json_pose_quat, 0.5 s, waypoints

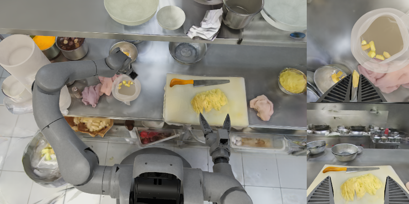R 343 -261 212, 94 0 -35, 0 -100 1, 119. L 624 218 119, 38 12 -92, -74 64 -23, 14. Camera -47 6 1294, 38 2 -93, 6 -100 0
{"right": {"position": [0.343, -0.261, 0.212], "rotation": [0.004, 0.823, 0.006, 0.568], "gripper": 0.119}, "left": {"position": [0.624, 0.218, 0.119], "rotation": [0.203, -0.425, 0.882, -0.031], "gripper": 0.014}}

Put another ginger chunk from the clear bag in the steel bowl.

{"left": {"position": [0.736, 0.238, 0.085], "rotation": [0.282, -0.412, 0.856, -0.133], "gripper": 0.010}}
